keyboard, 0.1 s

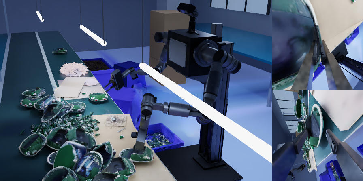R -238 817 2281, -63 33 -70, 21 94 25, 37. L 20 822 1392, -9 87 48, 20 -46 87, 7. Camera 874, 0 34 94, 100 0 0

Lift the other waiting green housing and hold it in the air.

R> d7 r15 s1 z4 L> d6 r10 w6 x7
